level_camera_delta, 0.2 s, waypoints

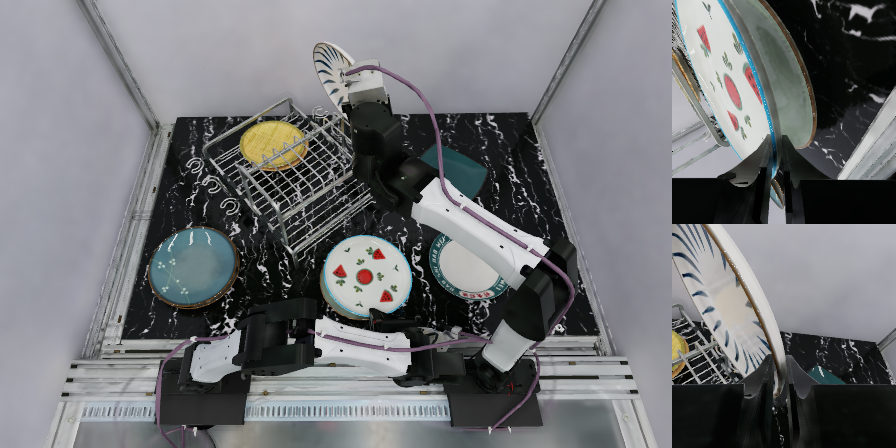R 66 567 591, 5 4 100, 97 -25 -4, 6. L 78 894 292, -3 63 78, 1 78 -63, 6. Camera 963, -1 86 50, 100 1 0

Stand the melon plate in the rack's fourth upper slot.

R493530500497499496494 L500500500500500500494
